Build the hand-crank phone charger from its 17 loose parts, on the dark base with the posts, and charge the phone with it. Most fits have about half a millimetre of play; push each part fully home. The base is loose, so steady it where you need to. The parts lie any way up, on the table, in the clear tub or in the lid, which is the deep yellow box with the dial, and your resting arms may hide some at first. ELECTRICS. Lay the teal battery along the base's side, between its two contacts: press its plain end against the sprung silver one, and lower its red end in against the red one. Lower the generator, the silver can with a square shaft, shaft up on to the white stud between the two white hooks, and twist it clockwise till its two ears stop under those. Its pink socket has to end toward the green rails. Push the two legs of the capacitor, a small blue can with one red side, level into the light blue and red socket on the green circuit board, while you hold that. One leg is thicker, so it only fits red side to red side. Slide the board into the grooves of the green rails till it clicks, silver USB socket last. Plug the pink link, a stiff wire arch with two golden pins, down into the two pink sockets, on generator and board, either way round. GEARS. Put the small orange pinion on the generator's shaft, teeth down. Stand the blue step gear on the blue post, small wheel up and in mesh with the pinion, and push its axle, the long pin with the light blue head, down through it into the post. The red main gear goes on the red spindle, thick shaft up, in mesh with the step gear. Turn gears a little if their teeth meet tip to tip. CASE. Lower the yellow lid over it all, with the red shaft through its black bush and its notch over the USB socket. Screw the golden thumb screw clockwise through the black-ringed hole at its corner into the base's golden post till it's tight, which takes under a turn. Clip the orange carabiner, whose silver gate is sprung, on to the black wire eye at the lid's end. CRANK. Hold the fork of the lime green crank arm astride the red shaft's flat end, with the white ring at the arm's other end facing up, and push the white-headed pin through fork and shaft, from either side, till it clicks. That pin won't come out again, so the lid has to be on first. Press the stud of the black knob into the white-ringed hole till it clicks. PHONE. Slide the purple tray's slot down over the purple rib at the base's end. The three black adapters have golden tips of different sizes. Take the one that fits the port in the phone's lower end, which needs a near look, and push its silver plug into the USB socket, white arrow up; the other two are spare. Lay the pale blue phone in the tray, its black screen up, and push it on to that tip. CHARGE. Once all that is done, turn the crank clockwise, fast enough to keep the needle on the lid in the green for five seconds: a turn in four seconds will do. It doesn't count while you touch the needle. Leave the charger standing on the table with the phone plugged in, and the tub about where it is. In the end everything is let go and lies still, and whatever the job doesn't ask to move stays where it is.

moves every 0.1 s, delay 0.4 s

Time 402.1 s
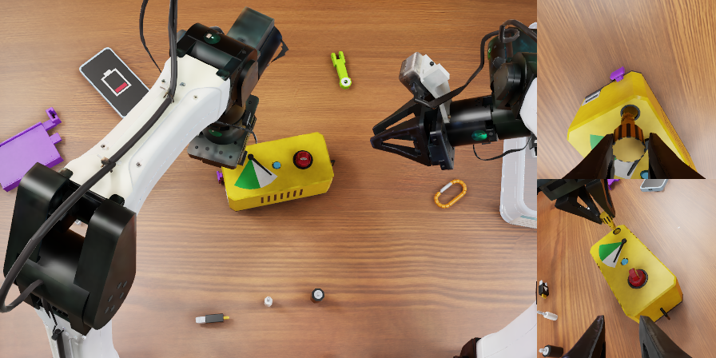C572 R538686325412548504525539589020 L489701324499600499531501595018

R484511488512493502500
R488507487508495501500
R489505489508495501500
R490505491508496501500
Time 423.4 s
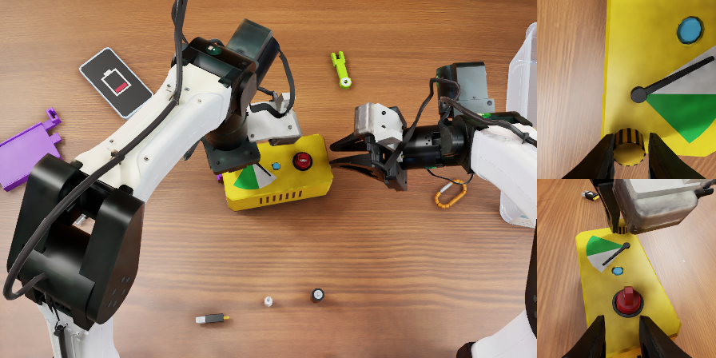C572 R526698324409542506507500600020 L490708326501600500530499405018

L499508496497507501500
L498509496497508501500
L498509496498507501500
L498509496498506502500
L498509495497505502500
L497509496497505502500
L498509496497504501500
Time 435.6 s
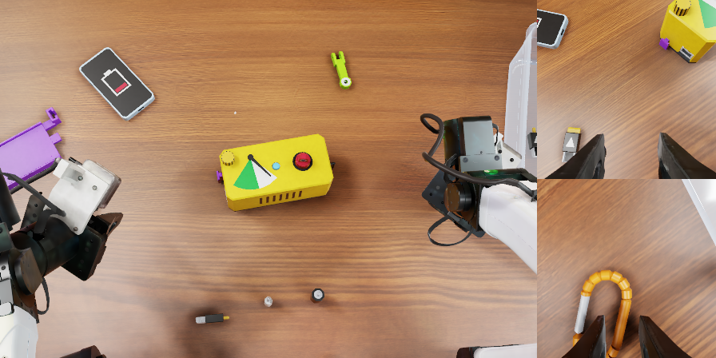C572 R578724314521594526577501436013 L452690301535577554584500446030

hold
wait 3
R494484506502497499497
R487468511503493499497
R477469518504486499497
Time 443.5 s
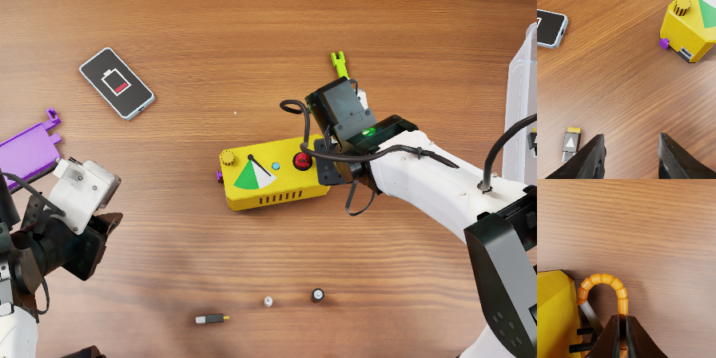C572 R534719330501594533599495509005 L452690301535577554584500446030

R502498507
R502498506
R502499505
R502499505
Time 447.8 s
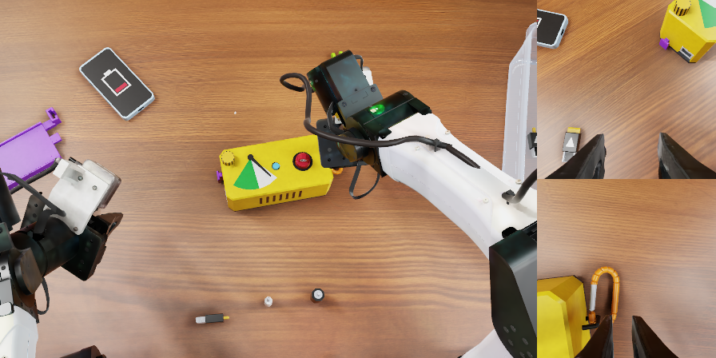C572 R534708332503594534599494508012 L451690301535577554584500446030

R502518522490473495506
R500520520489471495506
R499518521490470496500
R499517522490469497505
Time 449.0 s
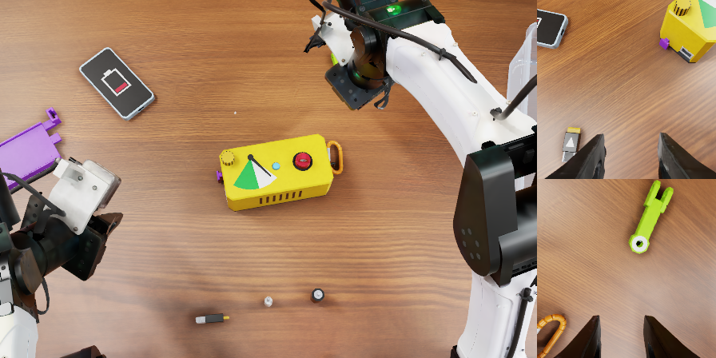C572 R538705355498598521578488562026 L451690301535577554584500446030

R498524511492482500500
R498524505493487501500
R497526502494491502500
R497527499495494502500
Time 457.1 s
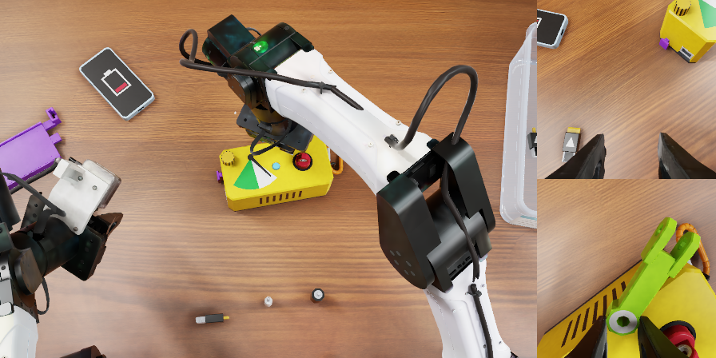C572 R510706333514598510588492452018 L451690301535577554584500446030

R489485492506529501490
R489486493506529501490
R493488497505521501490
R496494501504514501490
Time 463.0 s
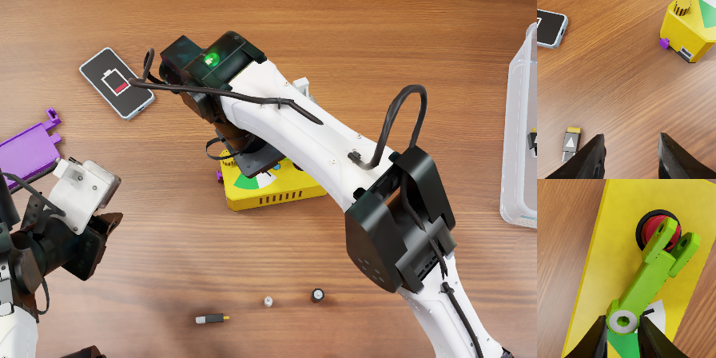C572 R502704324521598502546492412018 L451690301535577554584500446030

hold
hold
hold
hold
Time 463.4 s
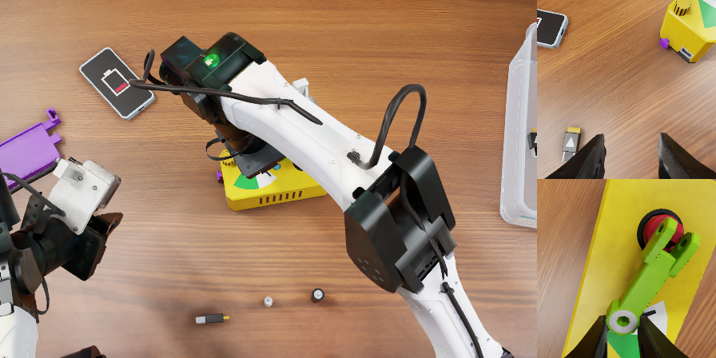C572 R502705324521598503546492412018 L451690301535577554584500446030

hold
R500498500
R500498500
R500498500
R500497500
R500497500
R500497500
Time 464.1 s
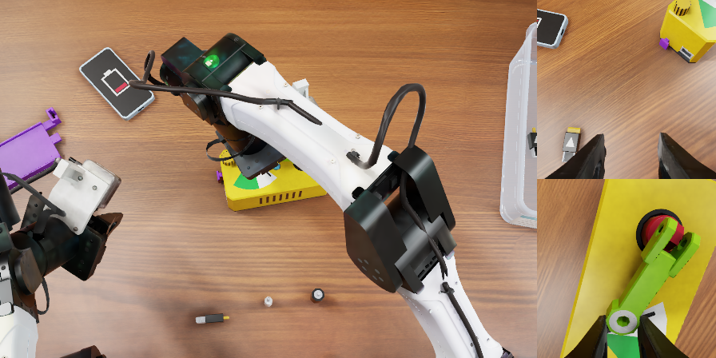C572 R502705324522598502546492412018 L451690301535577554584500446030

R500497500
hold
hold
hold
hold
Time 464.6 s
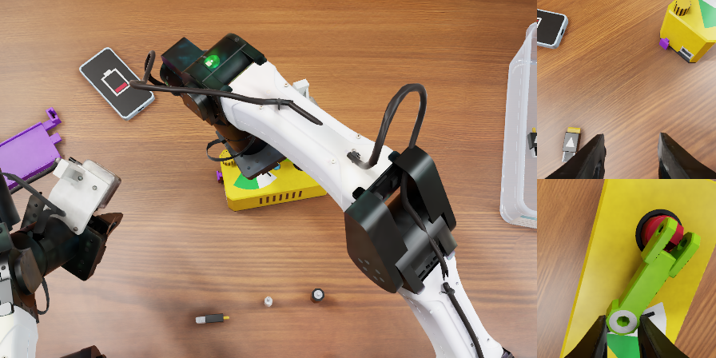C572 R502705324521598503546492412018 L451690301535577554584500446030

R500502500
R501504500
R501506500
R502506500500501499490
R502506500
R502506500
R502505500
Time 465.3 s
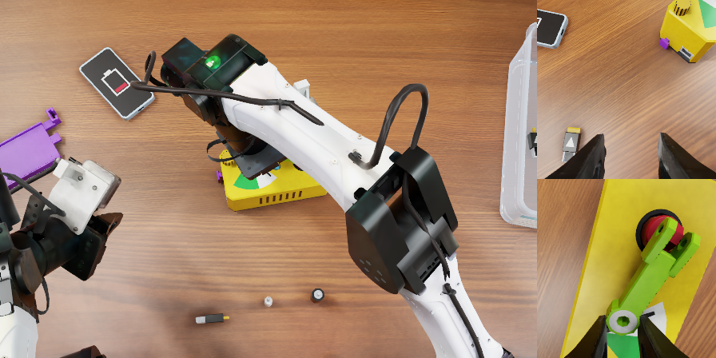C572 R502705324521598503546493412018 L451690301535577554584500446030

R502503500
R502503500
R502502500
R502502500
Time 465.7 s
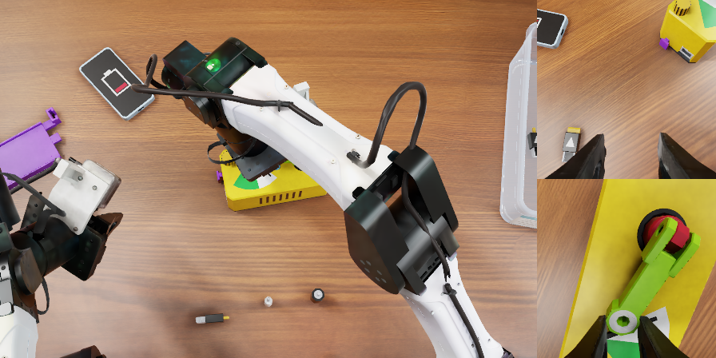C572 R503706324521598503546493412018 L451690301535577554584500446030

R501502500
R501502500
R501502500
R501502500
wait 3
R500501500
R500500500
R499500500500500500514
R499500500500500500509
R499500500500500500507
hold
hold
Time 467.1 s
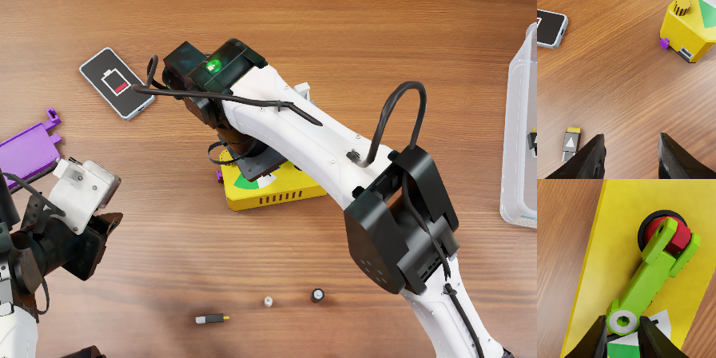C572 R503707324521598503546493411019 L451690301535577554584500446030

hold
hold
hold
hold
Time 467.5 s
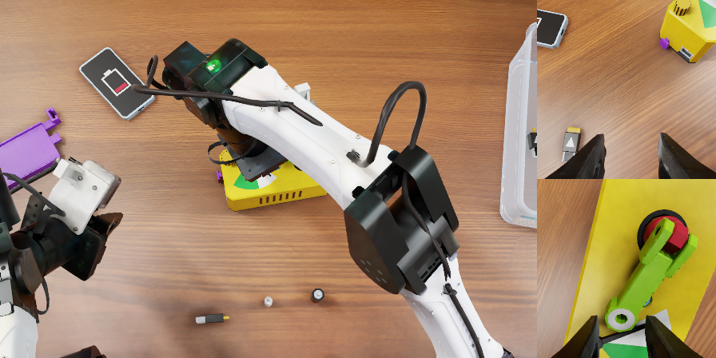C572 R503707324521598503545493411028 L451690301535577554584500446030

R498489502501499501500
R497477503
R497472503
R497476502501500501500
R499487500
R497493502
R497500502
R497501502
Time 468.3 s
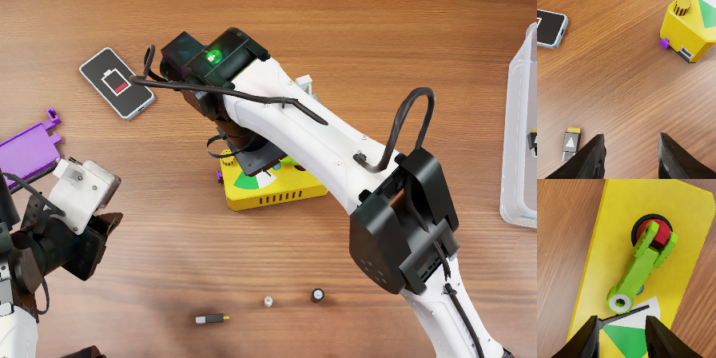C572 R503701324522598503545492411027 L451690301535577554584500446030

R497501502
R498502501
R499505500
R500505500
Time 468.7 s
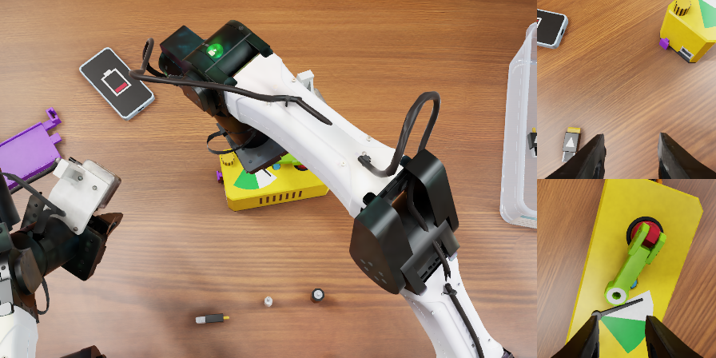C572 R503698324521598503545493411027 L451690301535577554584500446030

R500504500
hold
hold
hold
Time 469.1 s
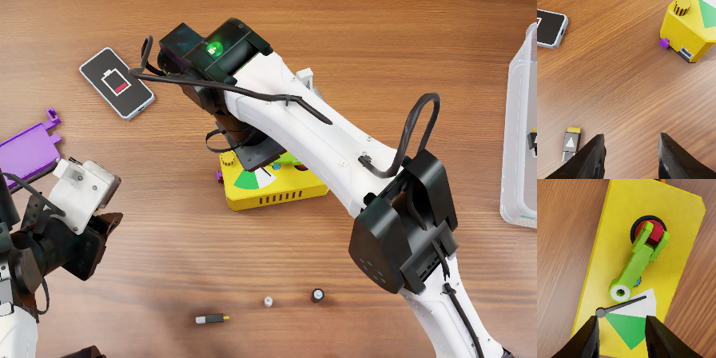C572 R503697325521598503545493411027 L451690301535577554584500446030

R501501485498496504500 L494497498501495500500
R502502470496493507500 L487494496502491499500
R504499458494490509500 L483494494501488499500
R502489452494489513500 L482489494503487498500
R500487450494487516500 L481485496504486498500
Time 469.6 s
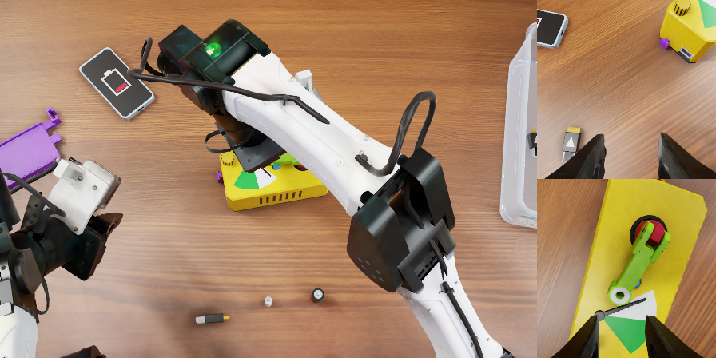C572 R503699324522598503546493411027 L451690301534577554585500447030

R501491455493489514500 L483483498504488498500
R501494454492488514500 L483483497504488498500
R501497451492488514500 L482483496505487498500
R501496454492488513500 L485485496504488498500
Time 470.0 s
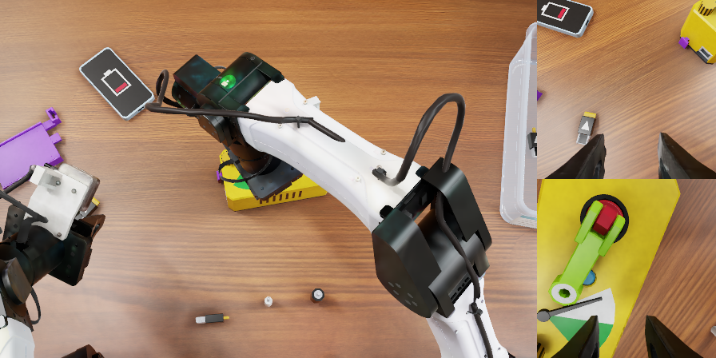C572 R505702314515599499552491415027 L445688300527576560591501458030

R500495453492488514500 L485487495504488498500
R501496453492488515500 L484489494503487497500
R502497454492489514500 L486492494502488497500
R500497459493490513500 L493493498502493497500
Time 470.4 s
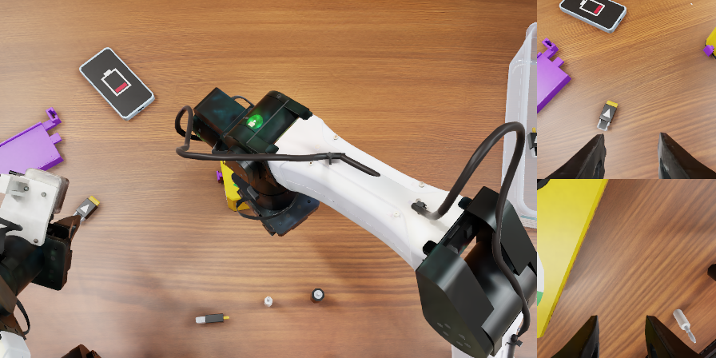C572 R507702301504600493562492422027 L438685298518574565596501472030

R499499463494491512500 L498493500502497498500
R500500467495491510500 L500494501
R501500471495493509500 L501494501
R500498477496494508500 L501494501
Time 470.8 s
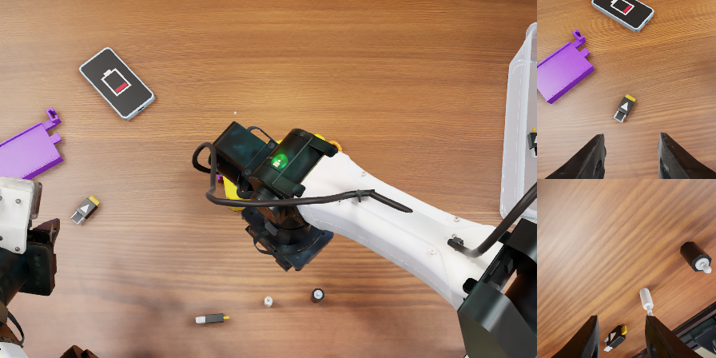C572 R508703289494599487570495429027 L433683296509572569599501486030

R499500483497496506500 L501494501
R497502488498497505500 L501495501
R497504490499498505500 L500497500
R497506490499498504500
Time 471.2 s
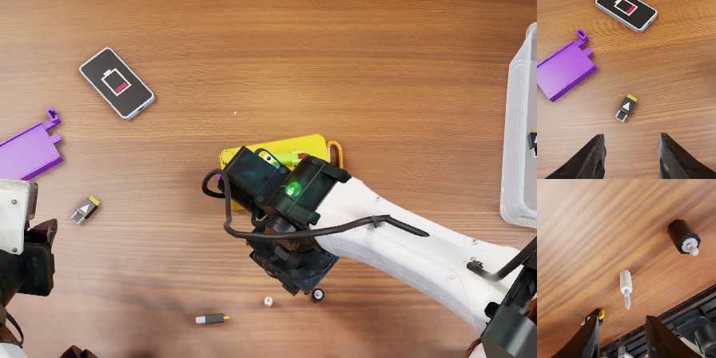C572 R508704281488598482575497433027 L432683295509572569599500487030

R498507490499498503500
R499506490498499502500
R501505491
R501504491
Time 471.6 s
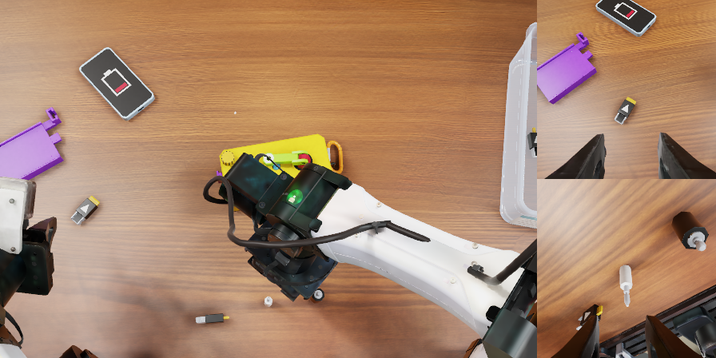C572 R507705280485597482576499435027 L432682296509571570599499488030

R501504491
R501504491
R502504491
R501504491
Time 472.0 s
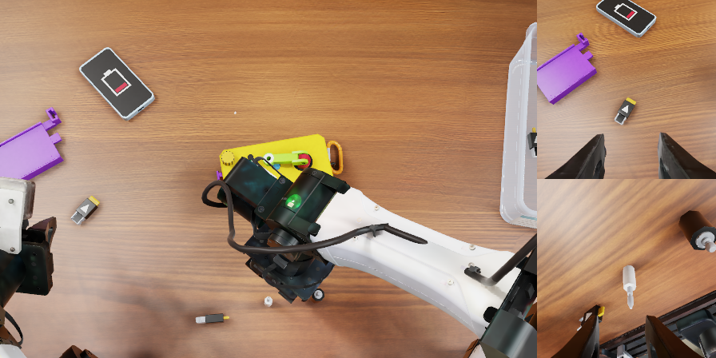C572 R506706280484597483576501435027 L432681296509571570599499488030

R501502492
R500500495
R500499498
R500498500
R500497500
R500498500
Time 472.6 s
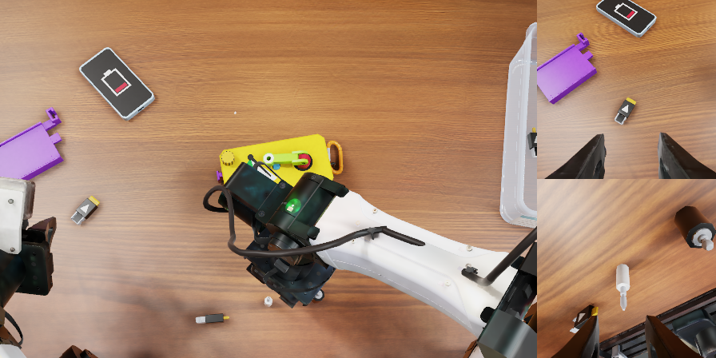C572 R506707278484597480577499436027 L432681296509571570599499488030

R500498501
R500497501
R500497501
hold
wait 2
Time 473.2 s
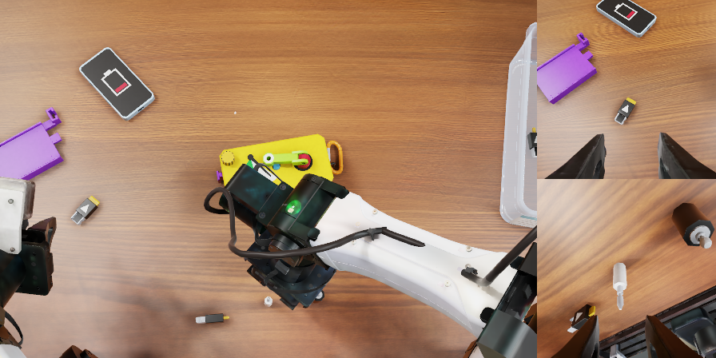C572 R506708277484597480576499436027 L432681296509571570599499488030

hold
R499502500501507501500
R498505499501514501500
R499508497501519500500
R500510496499520499500
R501512496498515498500
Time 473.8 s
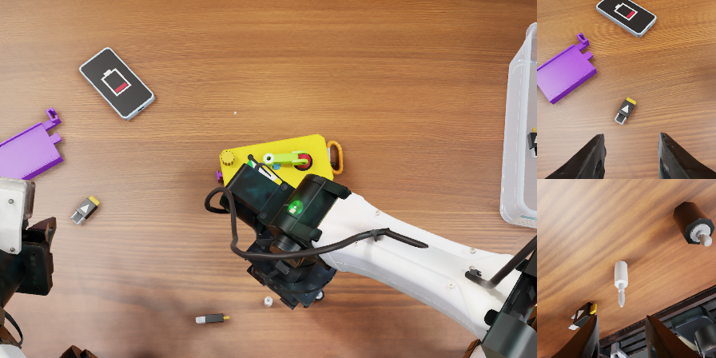C572 R506707278483597481576500435027 L432681296509571570599499488030

R502514497498510497500
R501515497499505497500
R500516497500503497500
R500518497499501497500
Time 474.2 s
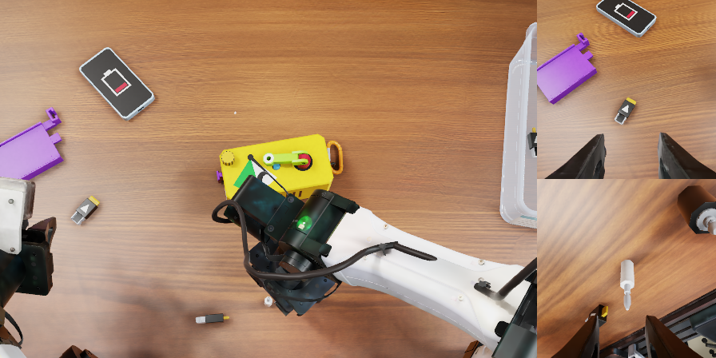C572 R505709277478596484565503424027 L432681296509571570599499488030

R502519498499501496500
R503520498499501495500
R503519497499501496500
R502519497499500496500
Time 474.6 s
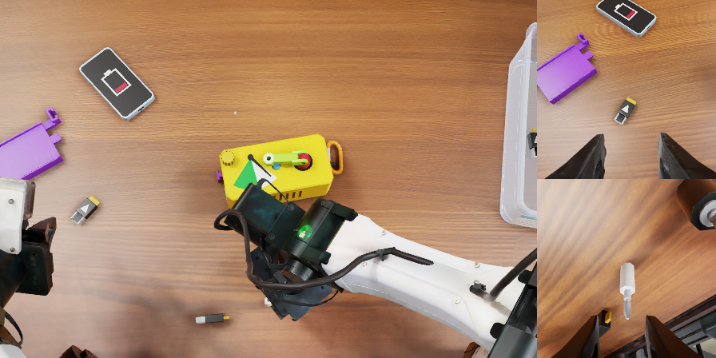C572 R504712276476596486561504421027 L432681296509571570599499488030

R503519497499500496500
R503518497499500495500
R504514498499500495500
R504512499499500496500
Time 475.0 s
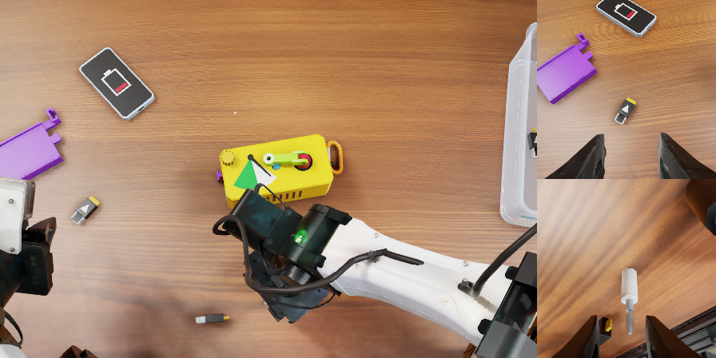C572 R503715276475596486560504420027 L432681296509571570599499488030

R504510500499501496500
R504510500499501496500
R504510500499501496500
R503508500500500497500
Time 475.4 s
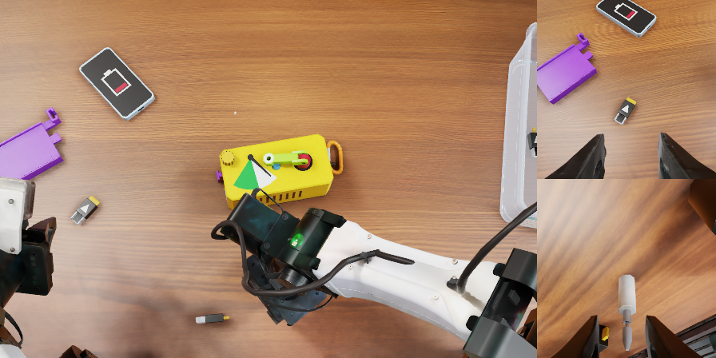C572 R503717275476596485560503420027 L432681296509571570599499488030

R502505501
R501503501
R501502500
hold
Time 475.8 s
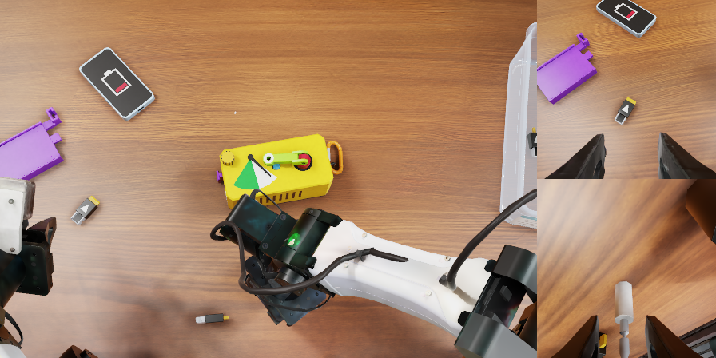C572 R503718275478596484560501420027 L432681296509571570599499488030

hold
hold
hold
R500500500500500500473
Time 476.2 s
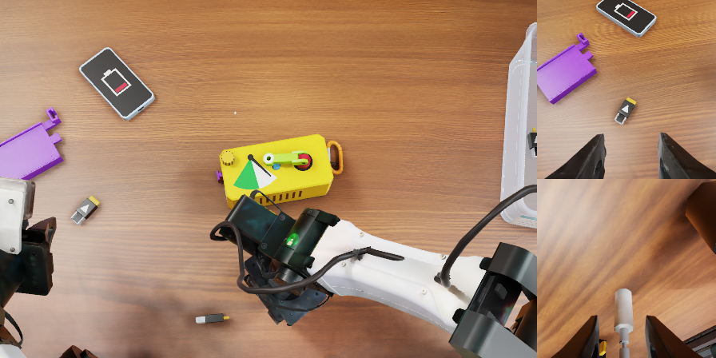C572 R504719275479597485560501420027 L432681296509571570599499488030

R500500500500500500473
R500500500500500500491
R500500500500500500491
R500500500500500500491
hold
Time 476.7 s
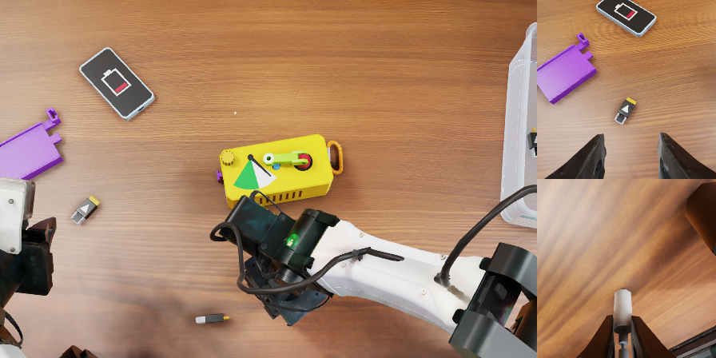C572 R504719275479597485560501420010 L432681296509571570599499488030

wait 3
R496486504499500503491 L508499499502505499500
R493472508499501505491 L515497498504511498500
R488462511499501508491 L519496499505514497500
R477455519497502516491 L524495500507518497500
R472453522493502521491 L528494500508521495500
R471452521489501524491 L532493499510524495500
R470452518488499525491 L533491500511526495500
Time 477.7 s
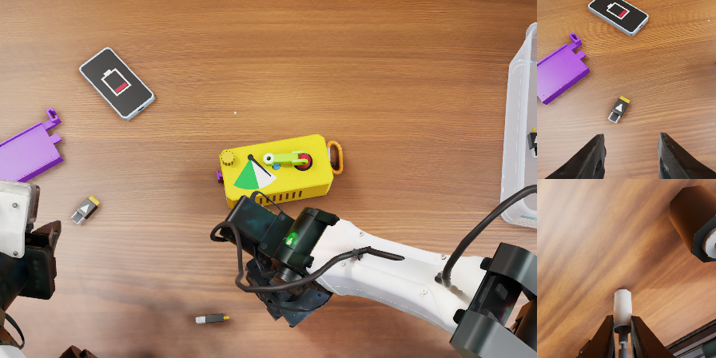C572 R505718275481597483560498420010 L435681295514570570599498483030

R469452517487498526491 L534490500513526495500
R470454515486498526491 L533489499513526495500
R471455515485498526491 L534489498513526495495
R472453515485499527491 L533490498513526495495
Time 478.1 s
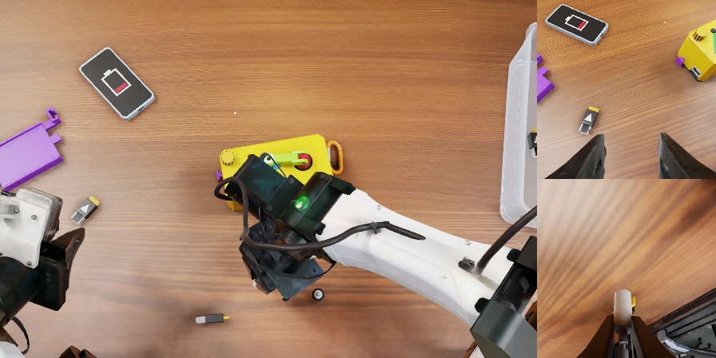C572 R499708281466592478556501417010 L443681293531566568593493464030

R472452516485499527491 L534493497513525494500
R473451515485499526491 L534496495511523493500
R479460510489498521491 L526499495508517494500
R482463509491499520491 L522501495506514494500
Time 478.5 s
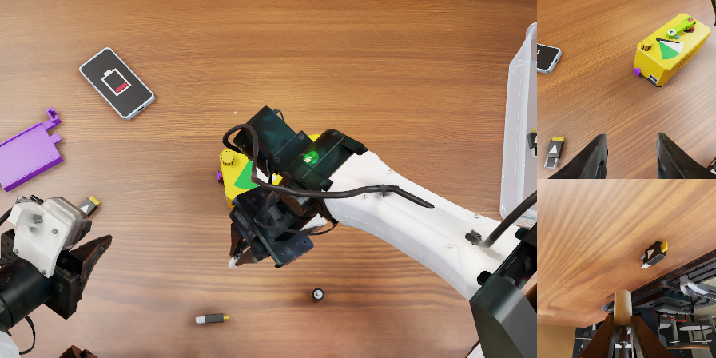C572 R492698287448579468555502416010 L453679292552558563581491442027

R484465510492499518491 L521502496504513494500
R485465511492500517491 L520502495503513494500
R487467511493500516491 L518503495502511493500
R491472508495500513491 L513504496501507494500
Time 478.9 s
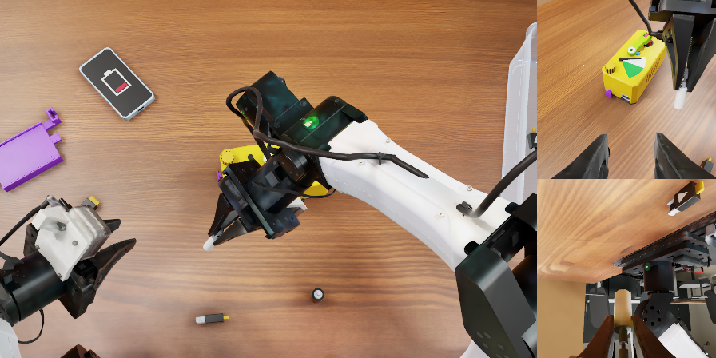C572 R486689291434563459554501416010 L461677291566550556566497425025

R491474509495500512491 L513504499501504496500
R490475509494500512491 L512504500500503497500
R490475510494501512491 L513505501498501496500
R491475509493501512491 L512506501496500495500
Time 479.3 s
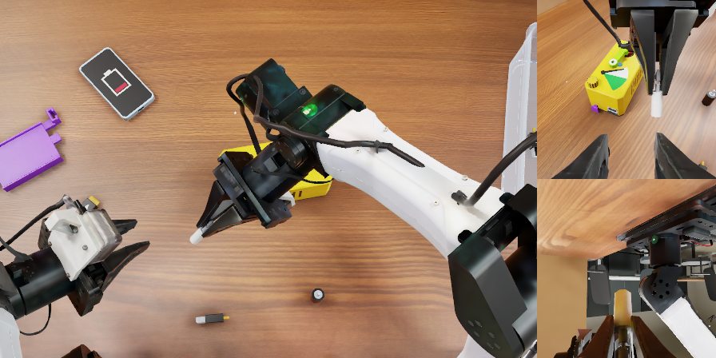C572 R483684293428553455554501416010 L466676290574546550557499418025

R491475508493501512491 L512507500494499494500
R492476509493500511491 L510508500493499495500
R494478507494500509491 L508509498492498495500
R496480507496500507491 L505510497492498496500
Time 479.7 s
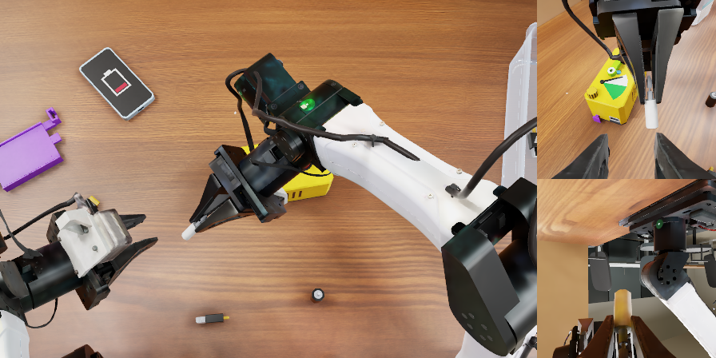C572 R480682294425546452554501416010 L468675292575544550553506415025

R498481506497501506491 L503511497493499497500
R498482506498501506491 L502511498494500498500
R499483506498501505491 L503511498495500498500
R499484506499501506491 L503510498495500498500
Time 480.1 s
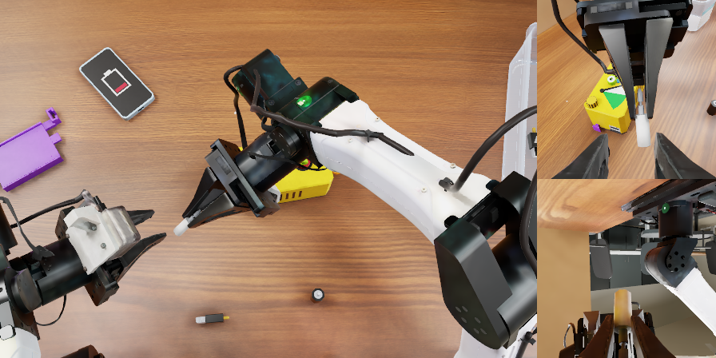C572 R479680295423539450554500416010 L471674293575542550553506416025

R499485505500500505491 L502508498496500498500
R499490502500500503491 L501504499
R499493501 L500503499
R500497500
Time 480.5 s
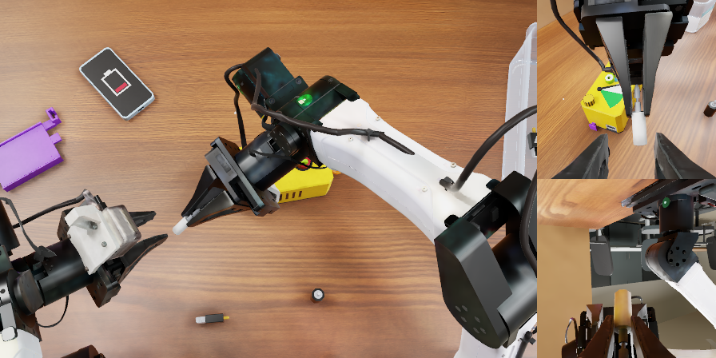C572 R478679295422537450553499415010 L471675293576542550554503416025

hold
hold
hold
hold
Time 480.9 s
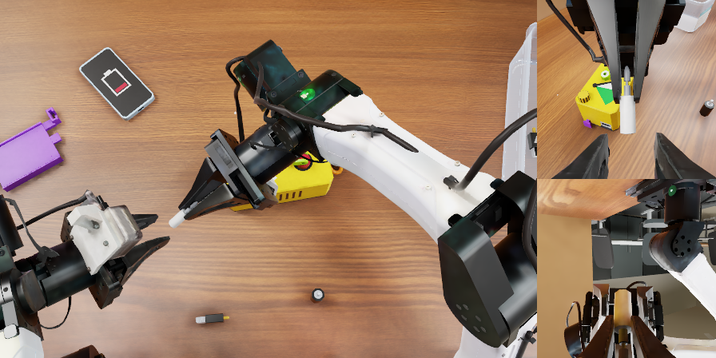C572 R478676296420534450553501415010 L472677292576543549554500416025

hold
hold
hold
hold
hold
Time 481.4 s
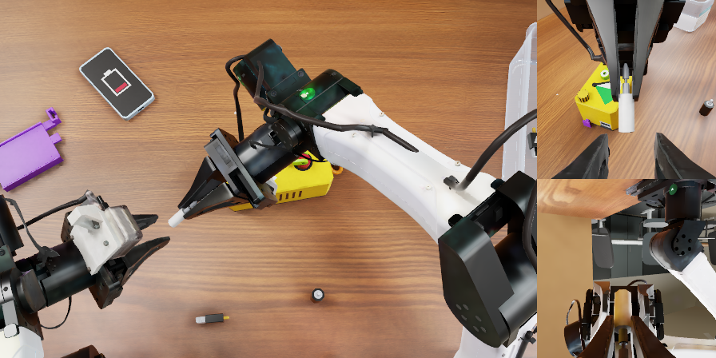C572 R478676297420534450553501415010 L472677292576543549554500416025

L504501503498501499500
L506503505496502499500
L505503506496502499500
L504503505496500500500
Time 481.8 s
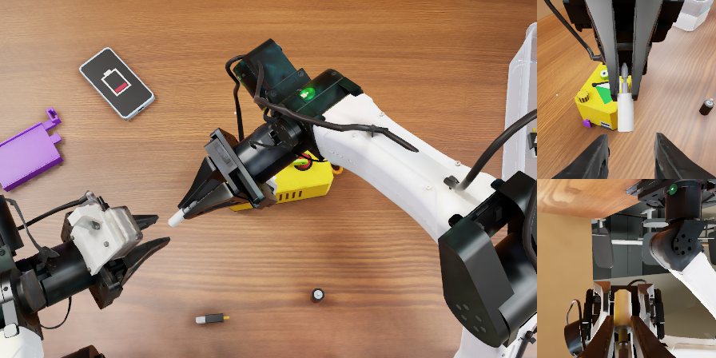C572 R478675297420534450553501415010 L472677292576543548554500416025

L504502505
L505503505
L505505505498497500500
L505506505498497500500
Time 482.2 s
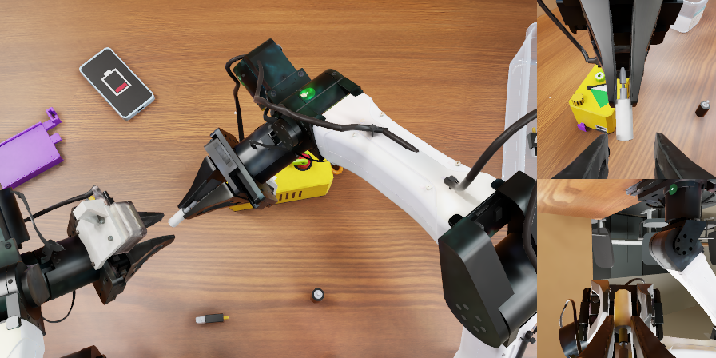C572 R478675297420534450553501415010 L473678293578543545551498414025

L503504503497497500500
L500502502497497500500
L499500502498497501500
L499499502
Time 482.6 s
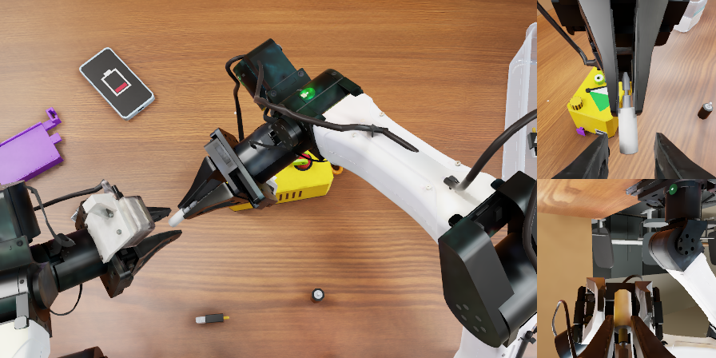C572 R478675297420534450553501415010 L475679295579543544550498413025

L499499502
L499499503
L499499502
hold
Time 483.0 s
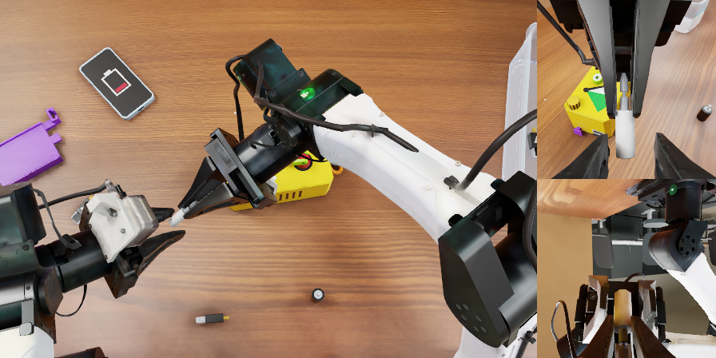C572 R478676297420534450553501415010 L476679295578543545551496414025

hold
hold
hold
L500499501501500500474
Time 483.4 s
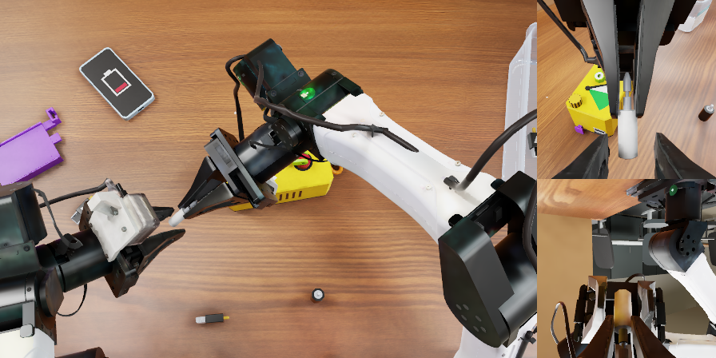C572 R478676297420535451553501415010 L476680295577544545552496415025

L500499501501500500474
L500499500501500500491
L500500500500500500491
L500500500500500500491
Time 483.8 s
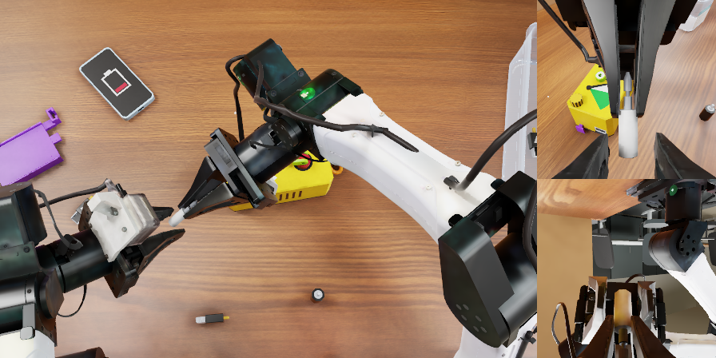C572 R478676297420535451553501415010 L476679295577544546553496415018

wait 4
R500501499500500500514
R500501499500500500511
R501501499499500500508
hold
hold
hold
